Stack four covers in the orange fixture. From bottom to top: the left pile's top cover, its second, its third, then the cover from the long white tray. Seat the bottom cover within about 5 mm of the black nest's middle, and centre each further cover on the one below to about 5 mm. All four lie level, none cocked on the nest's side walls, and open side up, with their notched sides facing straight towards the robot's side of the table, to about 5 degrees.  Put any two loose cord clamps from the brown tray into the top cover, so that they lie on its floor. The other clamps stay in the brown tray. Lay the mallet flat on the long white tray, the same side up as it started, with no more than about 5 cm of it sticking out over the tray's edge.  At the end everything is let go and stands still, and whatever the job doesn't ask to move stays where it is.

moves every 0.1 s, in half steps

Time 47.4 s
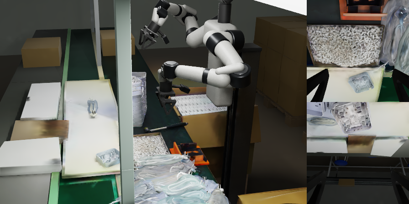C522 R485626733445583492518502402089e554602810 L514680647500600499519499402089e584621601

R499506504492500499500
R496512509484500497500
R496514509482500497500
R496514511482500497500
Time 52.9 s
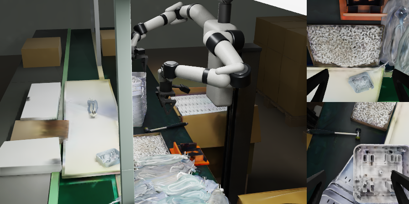C522 R479664738521589459412499452089e543592805 L514680647500600499519499402089e584621601

R502496498
R502496498
R502496498
hold
hold
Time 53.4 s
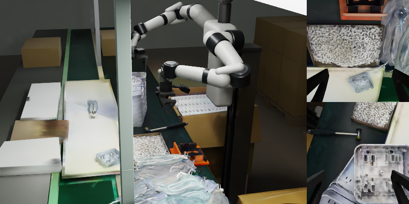C522 R480664738522589459412499452089e543592805 L514680647500600499519499402089e584621600

hold
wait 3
R500502500500500500460 L496502489500494500460
R502504500500500500460 L490502478500488500460
R502506500500500500460 L485502473500484500460e499462492
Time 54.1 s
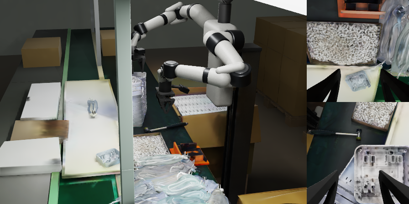C522 R480664738522589459412499452047e543592805 L513680645500600499524499403047e584620600

R500508500500500500465 L488504474502482498465e497454491
R500508500500500502481 L486498467498484502482
R500508502500500502494 L485496473497488504494
R502508500 L486500477500488502500
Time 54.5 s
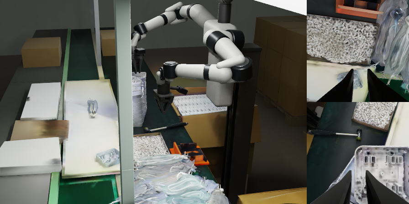C522 R480664738522588459412500452019e543592805 L511680640501600499533499406019e584614599

R500510500 L484502475500484500500
R500510500 L483504471500482500500e496472497
R500512500 L485502473502484502500e496468497
R500512500 L483498469500484502500
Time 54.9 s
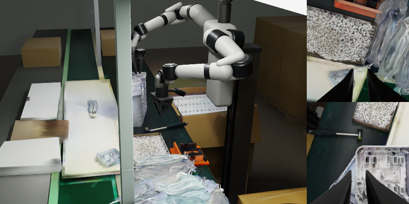C522 R480665738522588459412500452019e543593805 L509681635501600500543500410019e584610599

R500510500 L484496475498488502500
R498510502 L486498477500488502500
R498510500 L484498477500486502500
R498512500 L483498471500482502500
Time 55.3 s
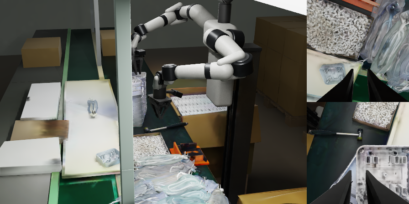C522 R481666738522588459412500452019e543593805 L506682630501600499551499414019e584609599

R500512500 L484500475502484500500
R500512500 L485500473502484500500
R498510500 L487500479502488502500e496488499
R498510500 L487496483502488502500e496488499
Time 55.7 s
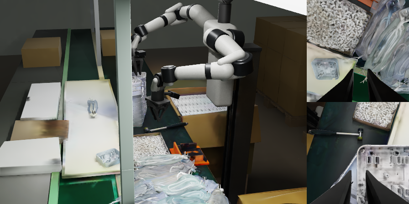C522 R481667738522588459412500452019e543593805 L504682626500600500559499419019e584609599

R498510500 L485498479500486502500
R500512500 L483502471500482500500
R500512500 L485502473500484500500
R500512500 L485500473502484500500
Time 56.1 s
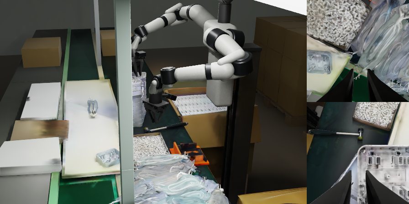C522 R481668738522588459412500453019e543594805 L502683620500600499567499426019e583608599

R498510500 L489498484500488500500
R498512500 L487498481500488500500
R498514500 L484498477500486502500
R498516500 L483498471500482502500
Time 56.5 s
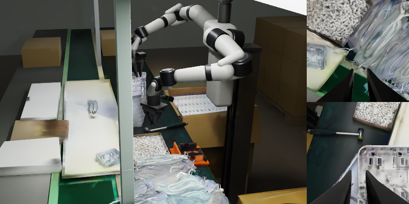C522 R481669738522588459412500452019e543594805 L500683616500600499573499432019e583609599

R498516500 L485498473500484500500
R498516500 L484500475502484500500
R498514502 L487498481502488500500
R498514502 L487496481500488502500
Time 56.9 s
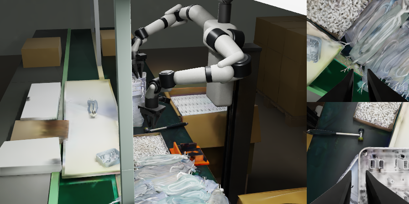C522 R482671738523588459412500452019e543595805 L498684611501600499579499439019e582610599

R496514501 L485496479500486500500e492496501
R496516501 L483498471500482500500
R495518503 L483498472500484500500
R495518503 L485500479502486500500
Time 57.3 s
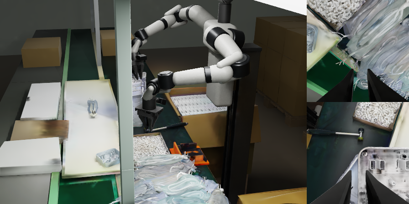C522 R482672738523588459412500452019e542596805 L495684606500600499585499448019e581611599

R495516503 L489500484502488500500
R496510501 L493498493500494500500
R495508503 L494496499
R495506503500502502481 L496496499
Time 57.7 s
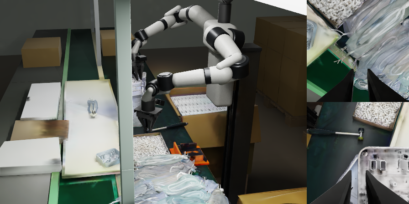C522 R482673738523588459412500452013e542597805 L494684604501600500587499451019e581612599

R495506503500502502481 L496496499
R495506503500502500493 L498496498
R497506504 L498496498
R497506504 L498496498
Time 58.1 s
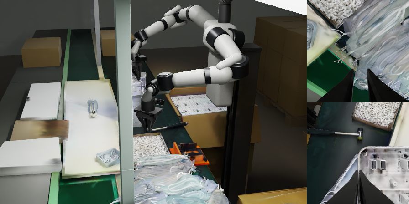C522 R481673738522588459412499452001e542597805 L494684604500600499587499451019e581612599

R499506504
R499504504
R500504502
R500504502
R500504502
R500494502
R500486502
R500480502
R505480497
R505478493
R508480489
R511482486 Le496488499
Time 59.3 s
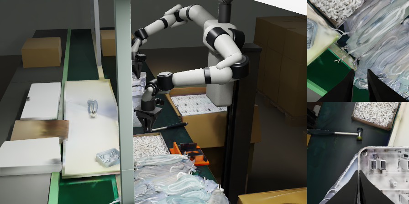C522 R481671738522589459412500453001e543595805 L494684604501600499587499451019e580611599

R510482488 Le496486499
R508482489
R506482489
R506484489 L500504500
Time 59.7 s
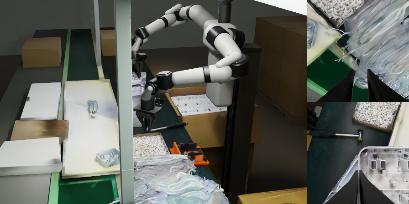C522 R482670736522589459412500453001e543594805 L494683604500600499587499451019e580610599

R508484489
R508484489
R508482489
R508484489
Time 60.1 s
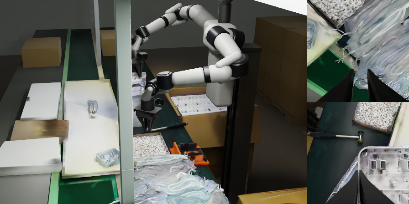C522 R483668735522589459412500453001e543594805 L494684605500600500587500451019e580610599

R508484489
R506484489
R506482487
R506486491
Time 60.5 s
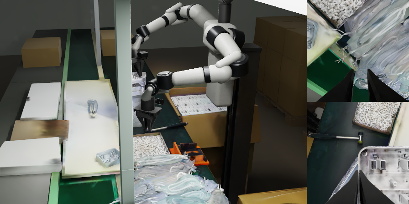C522 R484667734522589459412500453001e543593805 L494684605500600500587499451019e580610599

R505488493
R505492495
R505492493
R505492493
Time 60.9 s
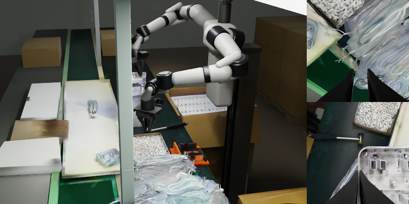C522 R484666734522588459412500452001e543593805 L494684605500600500587499451019e580610599

R503492496
R500496500
hold
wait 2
R522500478500502500499
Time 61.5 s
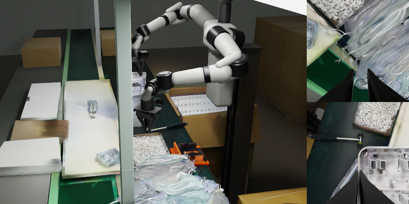C522 R485666733522589459412500453001e544592805 L494684605500600500587499451019e580610599

R544500457500506500499
R555500443498506502499
R531498465500506502499
R530504469500506502499
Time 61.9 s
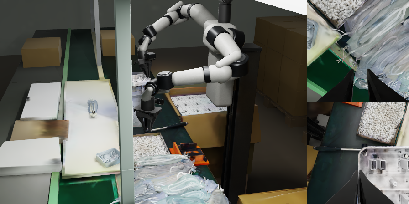C522 R494666725521588458410501456001e545591805 L494684605500600500587499451019e580610599

R538510460500508502499
R554516447498506502499
R531510463
R529514463500504502499e488496488
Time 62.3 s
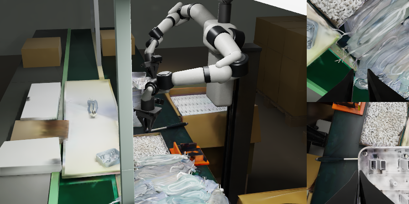C522 R503668717520588457408501460001e544592805 L494684605500600500587499451019e580610599

R536522460500506502499e483500483
R542518447499504504499
R515508464499504506499
R534516459498502502499
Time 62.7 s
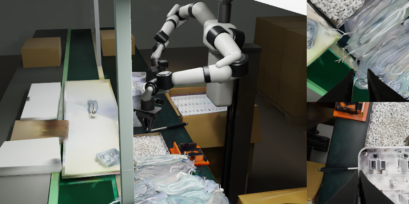C522 R510672709518588457407501463001e541594802 L494684605500600500587499451019e580610599

R536528458e473514479
R552534448498504500499e466518472
R527516460
R508518465499504508499
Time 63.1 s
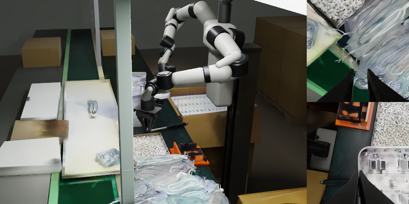C522 R519677701516588456406500465001e536598798 L494684605500600500587499451019e580610599

R529532463501506504499
R547540452500504500499e460540462
R535528464e469518468
R522526465500502502499
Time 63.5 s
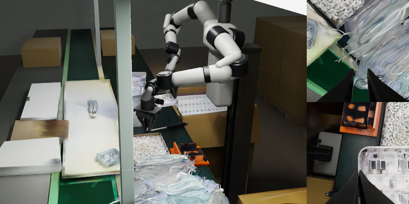C522 R527683694516588456405501468001e530605792 L494684605500600500587499451019e580610599

R519532461499506506499
R541542452498506502499
R539532466e480538466
R530532467e480534462
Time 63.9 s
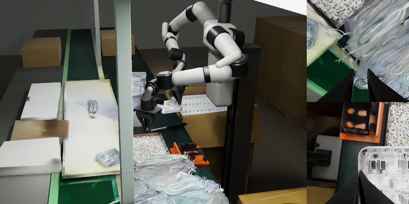C522 R534690687515588455404501471001e526615786 L494684605500600500587499451019e580610599

R525536460499504504499
R537544450498506502499
R537534466
R534536470
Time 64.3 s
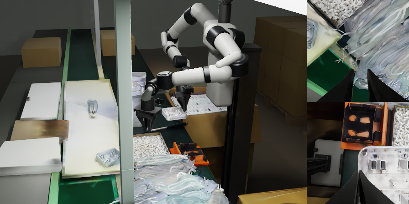C522 R540696679513588454404500473001e525626778 L494684605500600500587499451019e580610599

R533542463502504502499e502556456
R540550456500506500499
R539530466
R530534469
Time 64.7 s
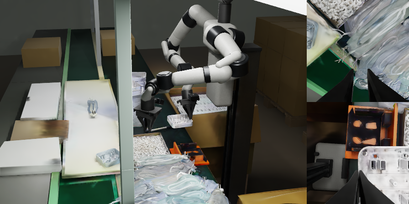C522 R547704673512588454403501476001e526636771 L494684605500600500587499451019e580610599

R531544465502504502499
R540550458e540578460
R535534466498502500499e539562474
R529530473498504498499
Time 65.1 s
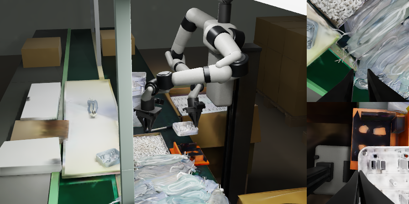C522 R554711667511588454403501477001e532647765 L494684605500600500587499451019e580610599

R518528477
R514526476500504502499
R512520480e531534485
R509518483e530530491
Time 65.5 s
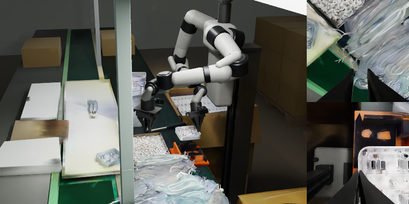C522 R556716664510588454402500479001e536652762 L494684605500600500587499451019e580610599

R512516488
R510514490500502500499
R506512491
R508512489
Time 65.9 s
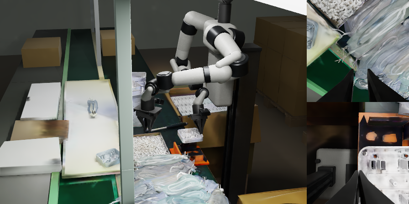C522 R559718662511588454402501479001e539656761 L494684605500600500587499451019e580610599

R504512489e523520494
R501510492500504502499e523518498
R505506497
R502504498
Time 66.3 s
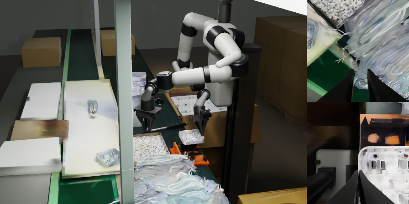C522 R560719661510588454402501480001e542658760 L494684605500600500587499451019e580610599

R494502497
R494502499
R494502499
R496502499
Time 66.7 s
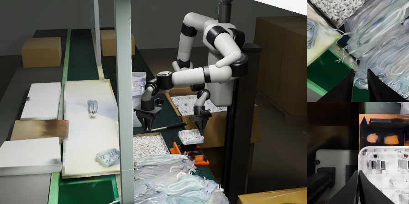C522 R560719661509588454402500481001e542658760 L494684605500600500587499451019e580610599

R496502499
hold
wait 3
R505502481498500500499
R511504463494500499499
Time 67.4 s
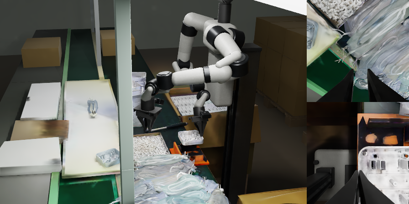C522 R560720659509588454402500481001e542659758 L494684605500600500587499451019e580610599

R519504449490502498499
R523504441490502498499
R522504447490502498499
R517500450490502498499e529520473
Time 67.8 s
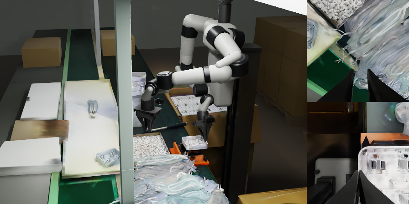C522 R563721649508585448401499483001e546662752 L494684605500600500587499451019e580610599

R509508473e525516486
R512516488
R511518498
R506518499
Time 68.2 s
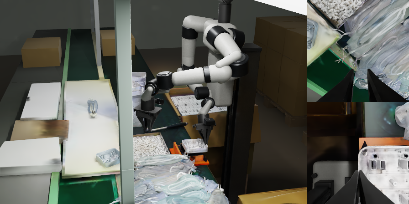C522 R563724647508585447401499484001e548664751 L494684605500600500587499451019e580610599

R506508503
R505506507
R504502511
R504502513
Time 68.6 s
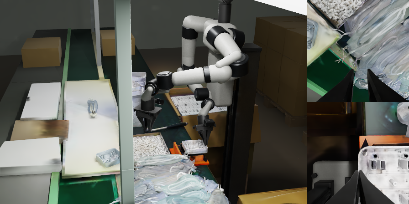C522 R563726648508585447401499484001e549664751 L494684605500600500587499451019e580610599

R504500509502498498499
R505502507
R506506503506498499499
R506510501510498500499
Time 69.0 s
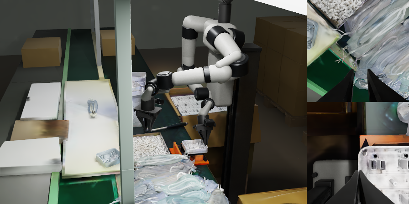C522 R563726648508586449401499484001e549664751 L494684605500600500587499451019e580610599

R504518499512498500499
R504522499508498499499
R506514499e512506492
R502512498e511506498
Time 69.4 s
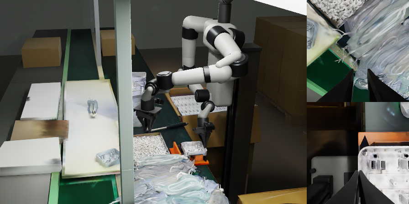C522 R562729648506588453401498483001e549664748 L494684605500600500587499451019e580610599

R500512498
R498514500
R494512499
R494512499
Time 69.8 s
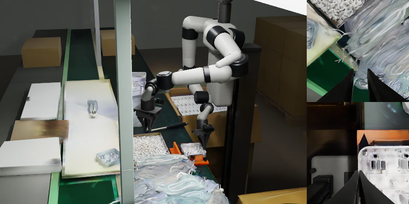C522 R562731648507588453401499484001e550665748 L494684605500600500587499451019e580610599

R496510497
R500510498
R500506498
hold
